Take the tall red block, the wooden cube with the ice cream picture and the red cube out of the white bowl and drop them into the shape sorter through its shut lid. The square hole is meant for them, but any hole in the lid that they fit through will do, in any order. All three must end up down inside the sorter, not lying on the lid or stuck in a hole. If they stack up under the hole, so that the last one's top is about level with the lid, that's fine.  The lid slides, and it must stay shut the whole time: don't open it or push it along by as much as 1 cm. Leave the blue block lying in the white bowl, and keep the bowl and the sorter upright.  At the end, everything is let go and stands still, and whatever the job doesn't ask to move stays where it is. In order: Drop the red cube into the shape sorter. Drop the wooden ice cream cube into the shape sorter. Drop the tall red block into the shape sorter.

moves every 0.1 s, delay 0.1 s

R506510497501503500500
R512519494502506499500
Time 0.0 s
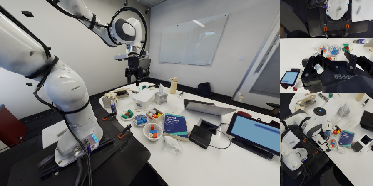C527 R488554376494597477433513573087e408452314

R525538488504512498460
R536554483505517498460
R543568479505521497460
R547576477505524497462
R549580477505524496471
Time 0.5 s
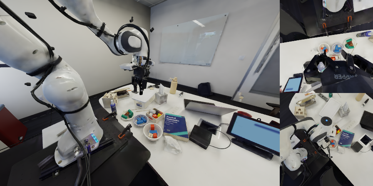C527 R497569372492598485447509584062e415450319

R549581477504524495480
R548582478504525495489
R546583479503525495500
R544585481504525495500
R543586484504525495500
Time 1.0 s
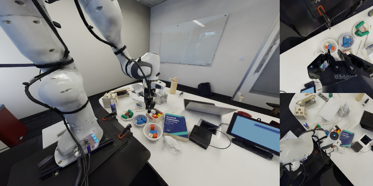C527 R513598363495600494475504597038e440450334

R540584487503524495500
R536583489502522495500
R527574494501515496500
R520566498501508498500
R514551501501504499500
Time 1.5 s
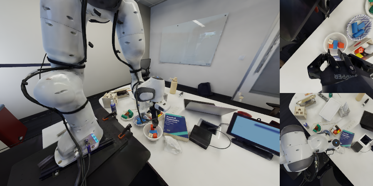C527 R523626358499600498502502600038e468463346

R512538503
R511525503
R510515503
R508509503
R507506502
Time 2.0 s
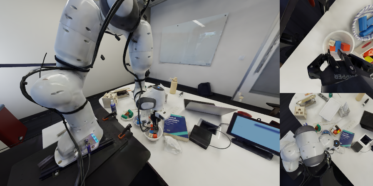C527 R524639358498600498505502600038e480473349

R507504502
R506504501
R506503501
R506503501
R506503501
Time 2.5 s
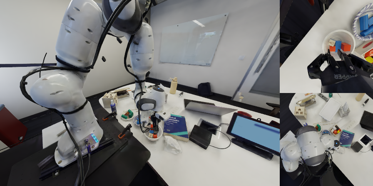C527 R525640358498600498505502600038e482474350

R506502502
R505502502
R505501501
R505500501
R505500501
R505500501
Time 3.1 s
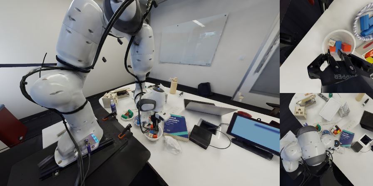C527 R525641358498600498505502600038e482475350

R504500501
R503501500
hold
hold
hold
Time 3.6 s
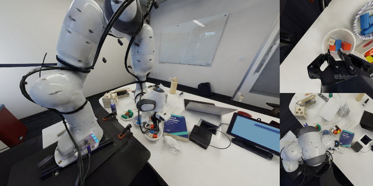C527 R526641358500600499505501600038e483475349

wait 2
R500502501
R500505501
R500508501500499500500
R500510500
R500511500
R500511499
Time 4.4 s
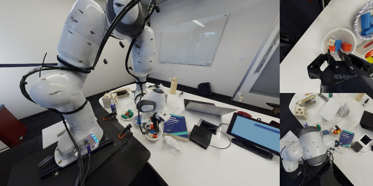C527 R526643359500600499504501600038e484477350

R501511500501499500500
R501509500
R501509500
R501509500
R501507500
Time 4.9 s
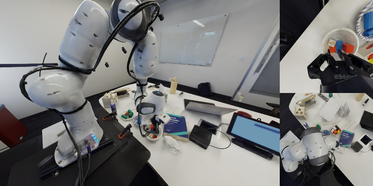C527 R526646359500600500504500600038e487480349

R501505500
R500504500
R500502500
R500502500
hold
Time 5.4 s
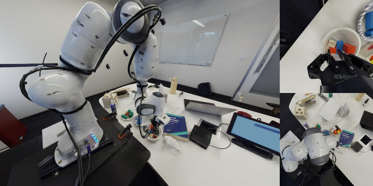C527 R526648359500600500504500600038e488481349

R501502500
hold
R500502500
hold
R500502500
hold
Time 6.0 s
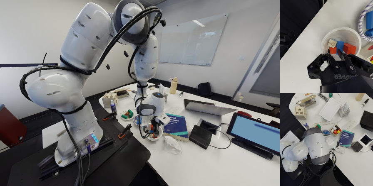C527 R526649359500600500504500600038e489482350

R500502500
R500502500
R500502500
R500502499
R500502499
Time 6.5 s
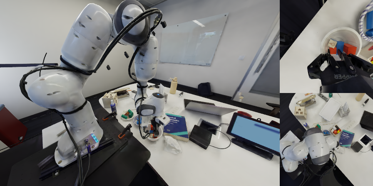C527 R526649359500600500504500600038e489482350

R500502499
R500502500
hold
R501502500
hold
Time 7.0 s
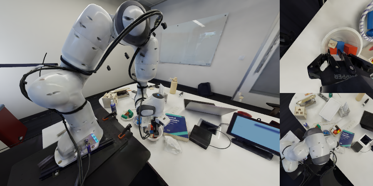C527 R526650359500600500504500600038e489483350

R500502500
hold
R500502500
R500502500
R500502500
R500502500
R500502500
R500502500500499500462
R500502500500499500462
R499502499500499500464
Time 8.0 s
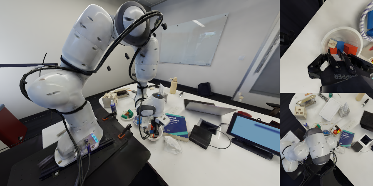C527 R526650359500600501503499600032e490483350

R498502498500499500471
R498502498500500500471
R498502498500500500471
R498502498
R498502498
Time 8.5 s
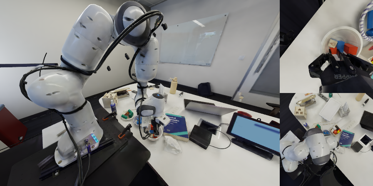C527 R527650359500600501503499600029e489482349

R498502498
R498502498
R498502498
R498502498
R495494496
R493486494
R493469494
R493452494
R491429498499500501490
R487411500
R475401512499499504490
R463399523500500504490
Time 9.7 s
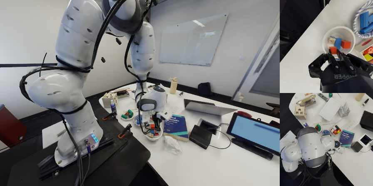C527 R528636358501600501503499600029e480472347

R447409538500501505490
R436421546500501504490
R428438551500501504490
R425451553499502504490
R424463554499502504490
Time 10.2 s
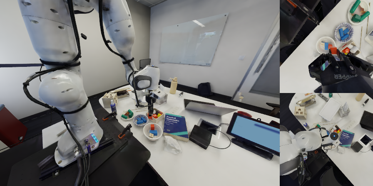C527 R514609375497600501501499600029e452454344

R426471556499502504490
R427478556498502504490
R428483556499502504490
R428488557499503504490
R428491557499503504490
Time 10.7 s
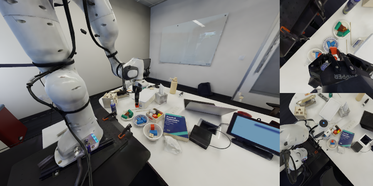C527 R489602399494600501500499600029e438450342

R429493558499503504490
R432493559498503504490
R434495561498503505490
R435497562498503505490
R435499563497503506490
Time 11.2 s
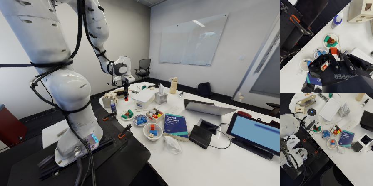C527 R464600422492600503500497600029e434451348

R435501563497503506490
R435501564497503506490
R436502564497503505490
R436503564496503505490
R437505563496502504490
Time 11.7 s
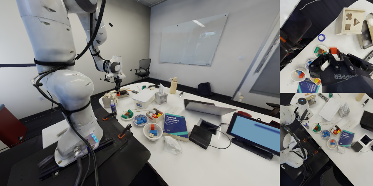C527 R439599446486599504501496600029e434454360

R440507563496502503490
R442510562495502502490
R452517552495502501490
R462523543495501500490
R479528525496501499490
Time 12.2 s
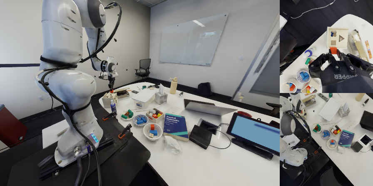C527 R415602468481598504502497600029e435462375

R493530512496501498490
R502523504496502498490
R505516502498502497490
R504508502499501497490
R503504501499501496490
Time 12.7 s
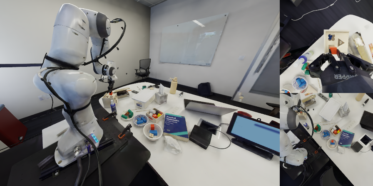C527 R411612472479598500502500600029e436470385

R502501501499501496490
R502501500499501496490
R502500500499501497490
R502500499499501497490
R503500500500501497490
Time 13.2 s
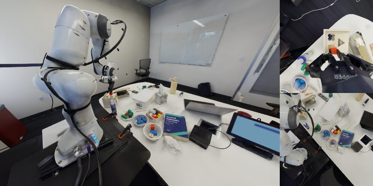C527 R411613473479598500502500600029e436471386

R503500499500501497490
R503500499500501497490
R503499498499501497490
R503499498499501496490
R503498498499501496490
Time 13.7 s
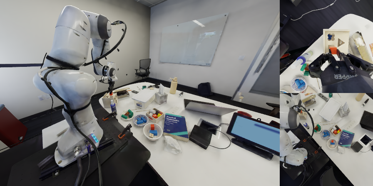C527 R411614473479598501502500600029e436471386

R503498498499501496490
R501497499
R501497499
R501496499
R502496498
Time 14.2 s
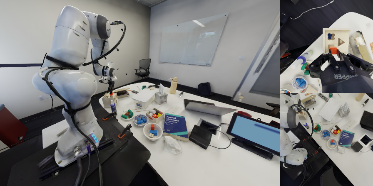C527 R411614473482598501503500600029e435472386

R502497497
R501497497
R500499496
R500499495
R500500496
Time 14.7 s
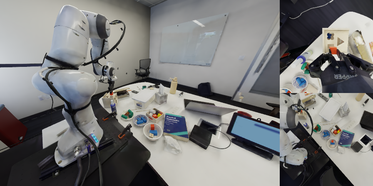C527 R412613473483599501503500600029e434471386

R500500496
R500500497
hold
hold
hold
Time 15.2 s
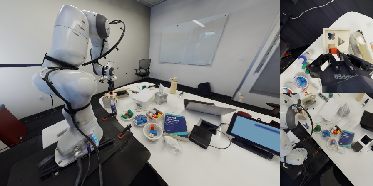C527 R412613472483599500503501600029e434471386

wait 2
R499503501
R498506501501500501490
R497509501
R496511502502501501490
R496513503503501501490
R495514505503501501490
R495515506503501501490
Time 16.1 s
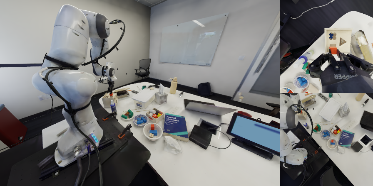C527 R412614471483599500503501600029e434471386

R495513507503501501490
R496512508503501501490
R496510508503501501490
R496509508503501501490
R496509508503501501490
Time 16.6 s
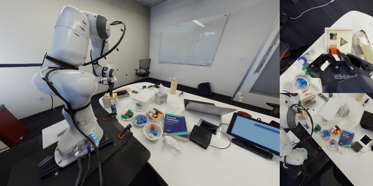C527 R411616470483598500503501600029e434472387

R496509508
R497509506
R497507505
R499505504
R499502504
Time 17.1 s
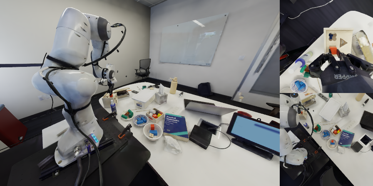C527 R411619471482598502504498600029e435473388

R500501504
R500501504
R500501504
R500501504
R500501504
R500502504
R500502503
R500502503
R500502502
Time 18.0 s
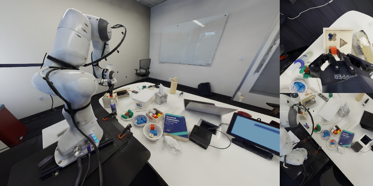C527 R410620472482598503504498600029e435474389

R500502502
R500502501
R500502501
R501503501
R501503502
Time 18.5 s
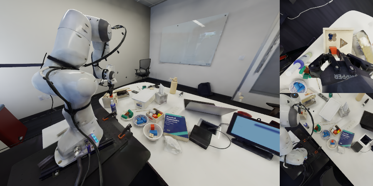C527 R410621472482598503504498600029e435474389

R501504502
R501505502
R500506502
R500506502
R500506502
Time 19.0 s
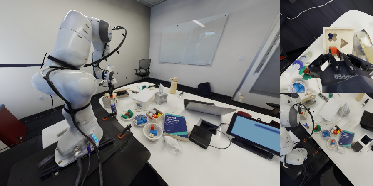C527 R410622472482598503504498600029e435475390

R501505502
R501504502
R501502502
R501501502
R501500502
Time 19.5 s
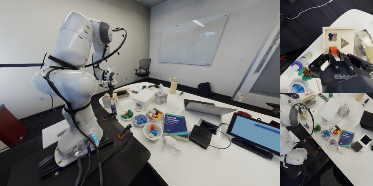C527 R410624472481598503504498600029e435476391

R501500502
hold
hold
hold
R501500499500499499514
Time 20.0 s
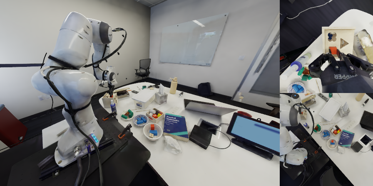C527 R410624473482598503504498600029e435477391

R501500499500499499510
R501500499500500500510
hold
hold
hold
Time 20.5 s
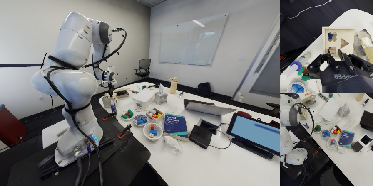C527 R410624473482598503504498600039e434477391

hold
hold
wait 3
R500488498
R499477495
R508461485500505499500
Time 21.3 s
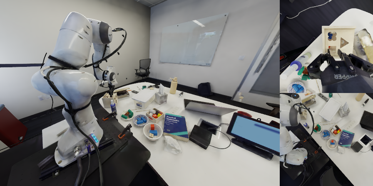C527 R411624473482598503504498600039e435476390

R516449473499510499500
R532452451498518499507
R544459434497524499507
R553471422496527498506
R557479418497528498500
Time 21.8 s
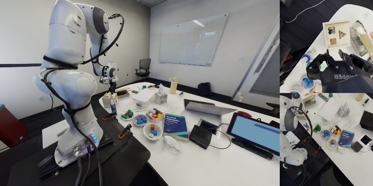C527 R421612465484599506521497598046e435466379

R557485419498529497500
R555487420499530497500
R554489422499530498500
R553489424499530498500
R554490426499529498500
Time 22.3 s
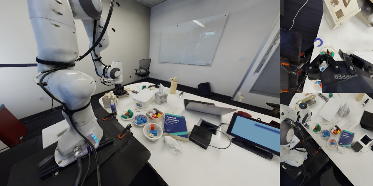C527 R445609439490599507554500584046e436456363

R554490427499529498500
R553491428499530498500
R553492429499530498500
R553493430499530498500
R553493431499529499500
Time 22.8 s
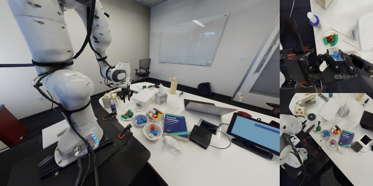C527 R469608414495600507581500558046e437452351

R553494431498528499500
R554495432498528499500
R553499433498528499500
R553502434498528499500
R552509435497528500500
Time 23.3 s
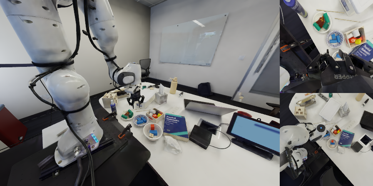C527 R492608388499600505597500525046e442451343

R553515436497528500500
R554528440496528500500
R554539444496528501500
R545553456496526501500
R537563466497524502500
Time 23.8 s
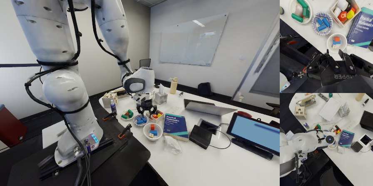C527 R512613365501600503599499488046e452454343

R524566481497515502500
R515565492498508502500
R509553500499503501500
R506542504
R505528504
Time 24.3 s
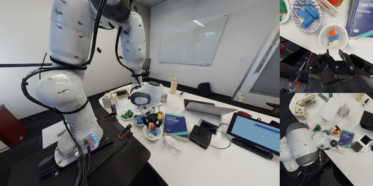C527 R519633357500600499596500471046e473467351

R504519504
R504512503
R503508503
R502506503
R502505502
